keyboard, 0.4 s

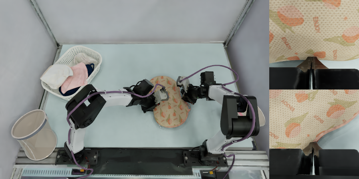R 244 928 483, -61 73 32, 45 -2 89, 0. L 77 945 431, 65 76 8, 18 -5 -98, 0. Camera 963, -2 86 51, 100 2 0

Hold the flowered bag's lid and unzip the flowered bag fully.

R> d6 s8 L> d6 f1 s8 i1
